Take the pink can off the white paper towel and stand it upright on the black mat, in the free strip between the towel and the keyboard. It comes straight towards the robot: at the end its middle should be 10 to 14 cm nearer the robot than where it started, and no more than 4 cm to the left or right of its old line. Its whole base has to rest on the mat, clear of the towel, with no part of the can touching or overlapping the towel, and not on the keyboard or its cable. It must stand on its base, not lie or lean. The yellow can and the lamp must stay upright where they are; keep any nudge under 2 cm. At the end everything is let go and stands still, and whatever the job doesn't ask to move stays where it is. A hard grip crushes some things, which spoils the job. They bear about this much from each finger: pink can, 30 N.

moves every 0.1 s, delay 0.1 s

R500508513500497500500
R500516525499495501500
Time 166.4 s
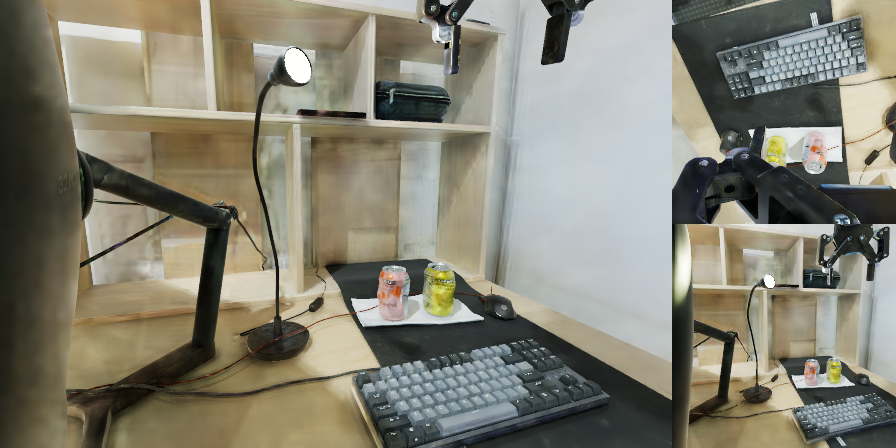C510 R541480325510597524401510501088e599418207

R500515525500495501500
R501519533499494500500
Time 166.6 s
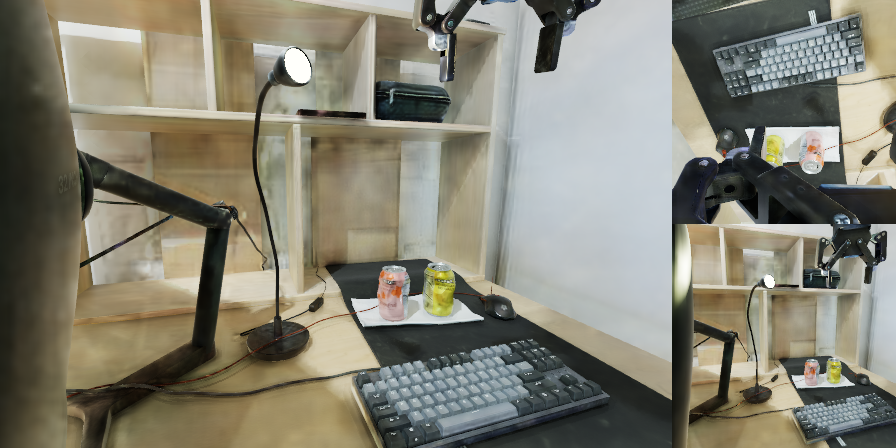C510 R540482327509597524400510499088e599417209

R502521539500492500500
R502523545500491500500
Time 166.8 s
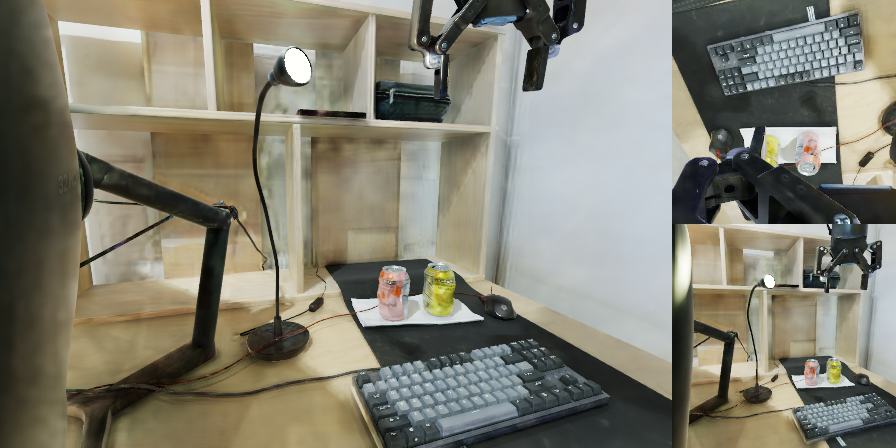C510 R540485331508597523400509497088e598416213

R502517536500493500500
R502517537500493500500
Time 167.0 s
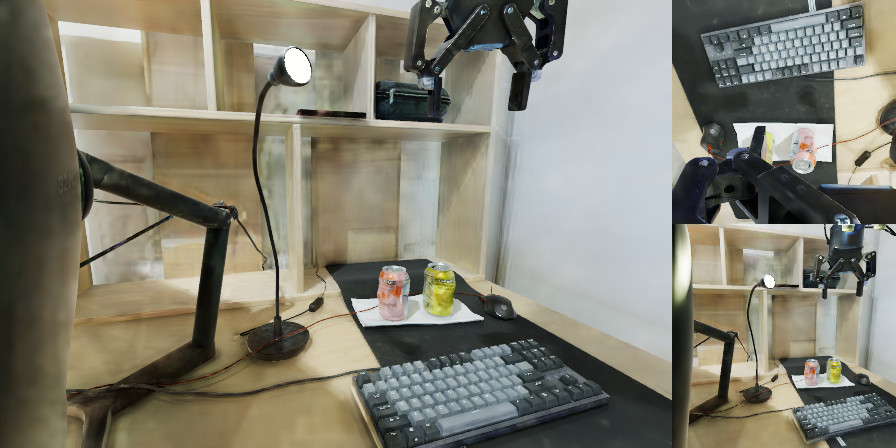C510 R540489336506597523401508493088e597415217

R500517540500492500500
R499518546500490500500
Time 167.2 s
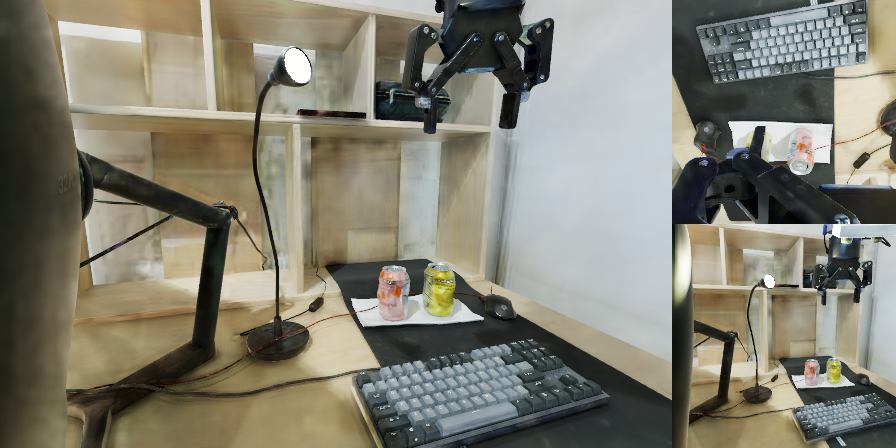C510 R540493340505597523401508490088e596414221

R500513538500492500500
R499515540500492500500
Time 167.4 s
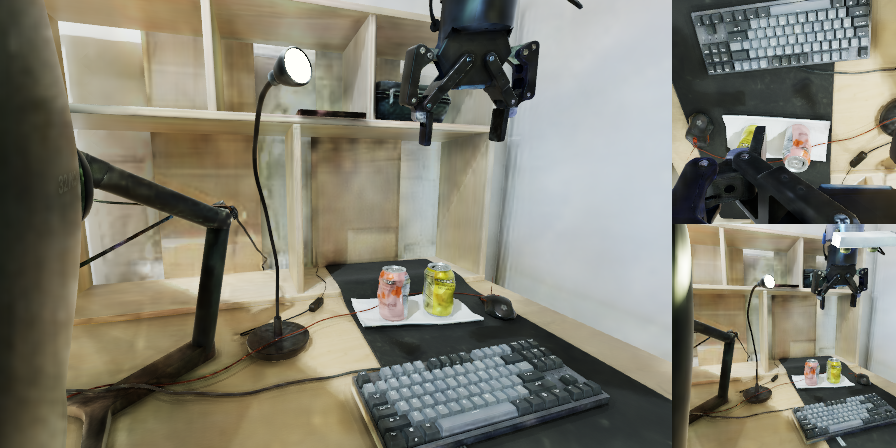C510 R540496345504597523401507486088e596413226

R499516543500492500500
R499519547500491500500
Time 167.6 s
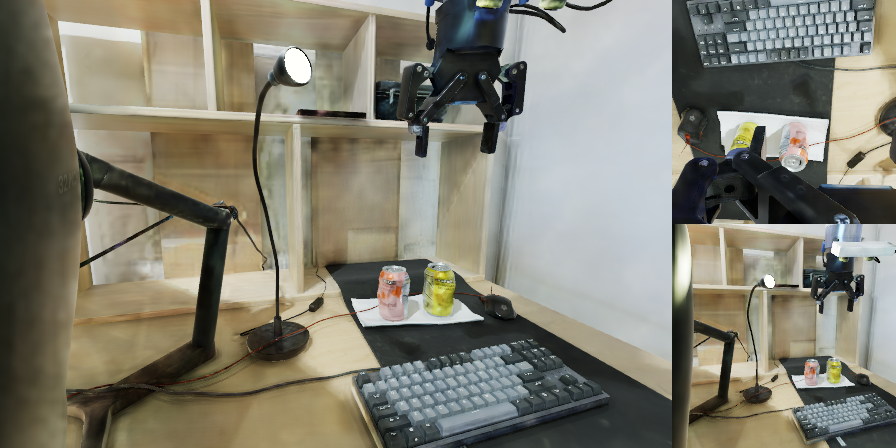C510 R540499349503597523402507483088e595413231

R499514539500493500500
R499516541500492500500
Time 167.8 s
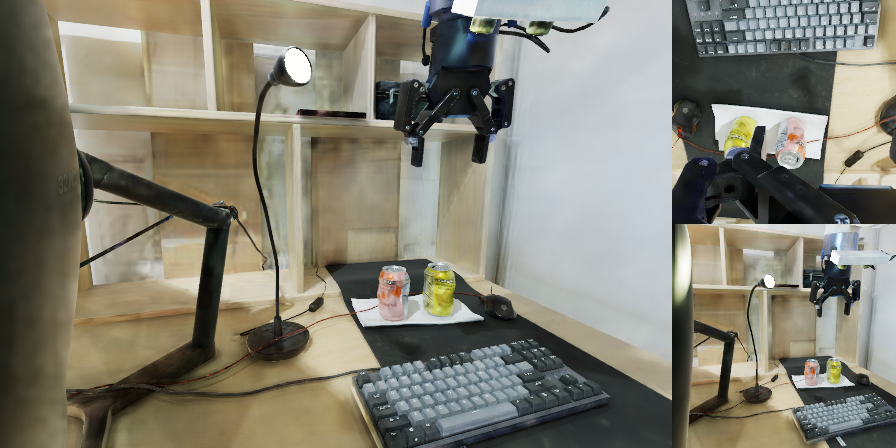C510 R540502354502597522402507480088e594413236

R498517543500491501500
R499520547500491501500
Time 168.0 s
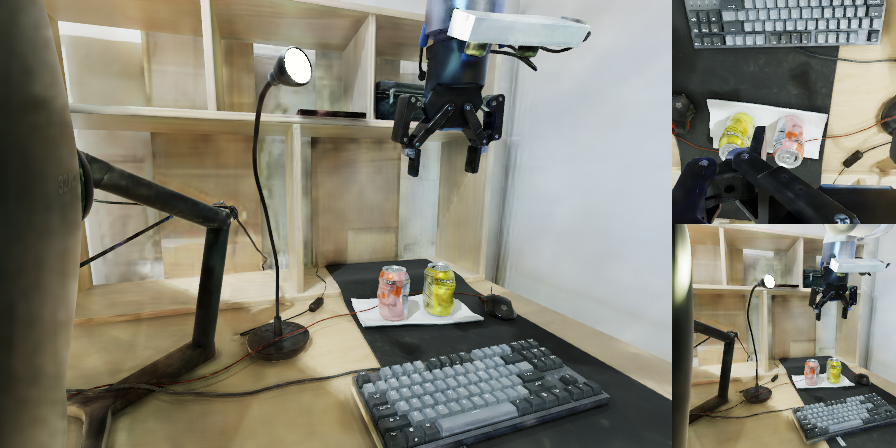C510 R540505359501598522403506477088e594413241

R500515539500493500500
R499518541500492500500
